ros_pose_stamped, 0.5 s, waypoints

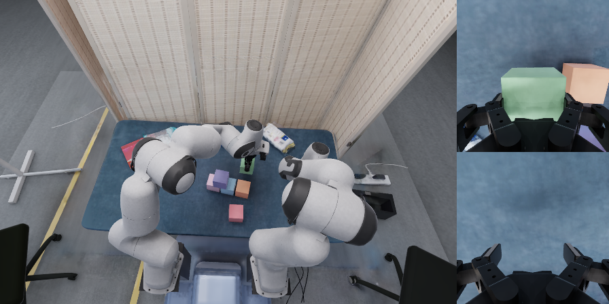R 357 -401 127, 0 0 -100, -98 19 0, 85. L 454 -141 133, 0 0 -100, -99 13 0, 66. Camera -162 -37 1231, 53 0 -85, 3 -100 2
right_pose: {position: {x: 0.3571, y: -0.4011, z: 0.1273}, orientation: {x: -0.635, y: 0.773, z: -0.002, w: 0.001}}
right_gripper: {position: 0.0846}
left_pose: {position: {x: 0.4541, y: -0.1414, z: 0.1328}, orientation: {x: 0.660, y: -0.751, z: -0.002, w: 0.001}}
left_gripper: {position: 0.0662}

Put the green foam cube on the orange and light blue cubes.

right_pose: {position: {x: 0.3572, y: -0.4010, z: 0.1273}, orientation: {x: -0.635, y: 0.773, z: -0.002, w: 0.001}}
right_gripper: {position: 0.0845}
left_pose: {position: {x: 0.3587, y: -0.0962, z: 0.1546}, orientation: {x: 0.642, y: -0.767, z: 0.001, w: 0.002}}
left_gripper: {position: 0.0263}
